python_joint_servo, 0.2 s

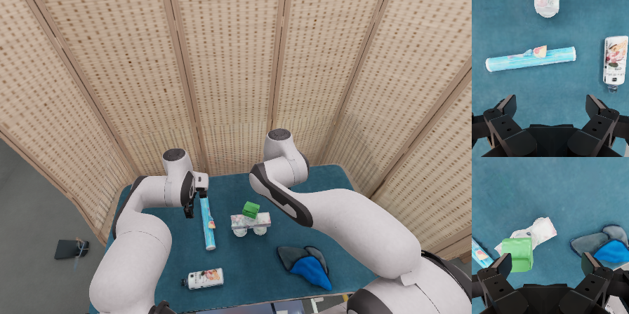R joints 14 -14 4 -127 0 113 0, 456 -102 345, 1 -1 -100, -46 -89 1, 85. L joints -2 -20 -1 -138 0 119 40, 435 227 305, 0 0 -100, -100 -3 0, 85. Camera -45 49 1141, 66 -2 -75, -6 -100 -3
right.servo_j([0.249, -0.236, 0.065, -2.209, 0.005, 1.974, 0.004])
right.gripper.move(0.085)
left.servo_j([-0.041, -0.345, -0.010, -2.417, 0.001, 2.074, 0.706])
left.gripper.move(0.085)

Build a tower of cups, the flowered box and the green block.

right.servo_j([0.224, -0.270, 0.017, -2.200, 0.003, 1.927, -0.093])
